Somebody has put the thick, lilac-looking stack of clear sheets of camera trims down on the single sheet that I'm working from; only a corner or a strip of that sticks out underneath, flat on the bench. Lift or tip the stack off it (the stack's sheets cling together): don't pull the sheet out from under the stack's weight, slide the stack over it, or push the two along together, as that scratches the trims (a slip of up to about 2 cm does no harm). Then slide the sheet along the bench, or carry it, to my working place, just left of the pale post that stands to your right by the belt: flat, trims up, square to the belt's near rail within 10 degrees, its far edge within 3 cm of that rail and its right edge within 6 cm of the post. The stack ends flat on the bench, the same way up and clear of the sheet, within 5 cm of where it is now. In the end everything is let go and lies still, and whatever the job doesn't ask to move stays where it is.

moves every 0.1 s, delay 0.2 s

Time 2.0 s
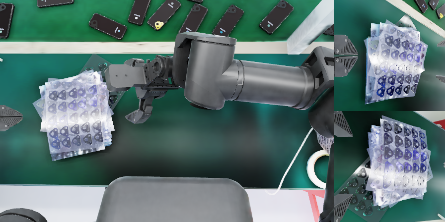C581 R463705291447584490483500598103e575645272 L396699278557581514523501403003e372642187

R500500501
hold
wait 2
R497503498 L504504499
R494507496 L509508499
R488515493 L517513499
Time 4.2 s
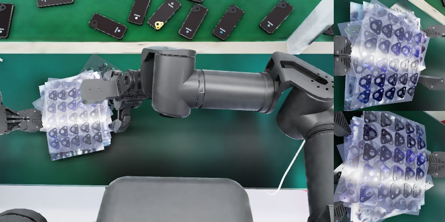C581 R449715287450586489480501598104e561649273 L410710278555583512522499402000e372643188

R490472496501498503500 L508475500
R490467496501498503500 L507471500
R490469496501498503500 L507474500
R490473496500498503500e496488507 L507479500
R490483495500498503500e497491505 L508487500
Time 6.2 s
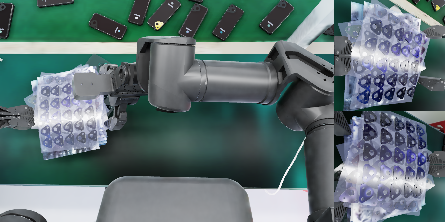C581 R449704286450586490480501598104e559645275 L410699278554583512522500403000e372641186

R476493463 L492496468
R472492455500499503500 L488497460
R470492451499499503500e470513490 L486496456
R470498455499498504500e474510491 L487504459
R473505462500498503500 L490511466e511485477
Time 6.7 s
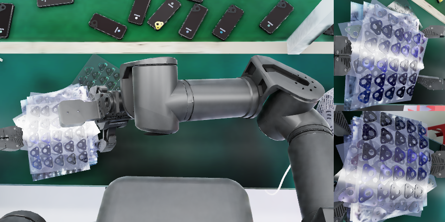C581 R442705271451587490480500598104e551651272 L403698262555583512522500402000e379642174

R479511470 L495514475e504484486
R482511477499499503500 L498515481
R487510487499499503500 L504515492
R490509494 L507515498
R492507497500500503500 L507511502
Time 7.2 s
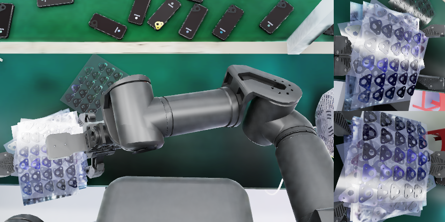C581 R435712257451586489480501598104e544652270 L396706249554583512522499402000e384638164

R494504498500500503500e503496504 L506507503502501498500e496498504
R499501500500500503500e508494506 L501503502e495497504
R505500502 L497501501
R504500501 L497500501
R503501502
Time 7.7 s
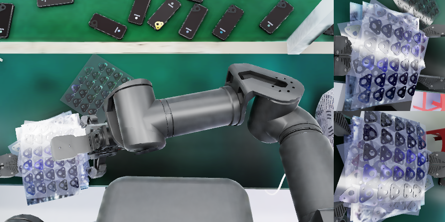C581 R435716257449585489479500598104e546651271 L396711248555582512521500402000e383638165

hold
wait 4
R508499502 L495494499
R515497504 L489489498
R527495509 L486480507499498500514
R535493512500501500500 L487473516499496499509
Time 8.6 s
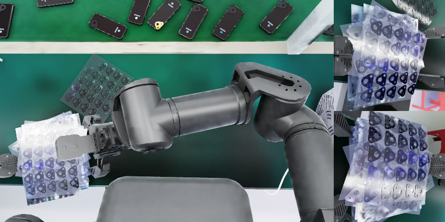C581 R438716258448585489479500598103e551651272 L394709248556582512521500402000e382638167

R542492525500507500500 L496469536500492499523
R544492534500511500500 L505468552500487498517e483491518
R546493538500512499500 L520480559499478496529e489497515
R545493535500511499500 L528497555497470495522
R545492537500512500500 L535503554497468493532
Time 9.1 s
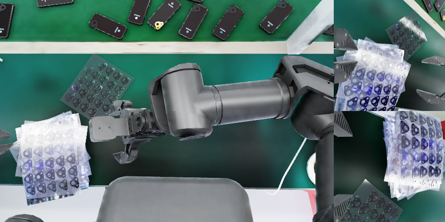C581 R457712269448585494489500599103e570648272 L392696266556580522539497408024e377636172

R546492538500512500500 L537503556498468493523
R546493537500512500500 L537503557498468493533
R545492536500512500500 L538501558498468493523
R541493533500511499500 L534502551499468493525
R537493531500510499500 L531502544500469493515
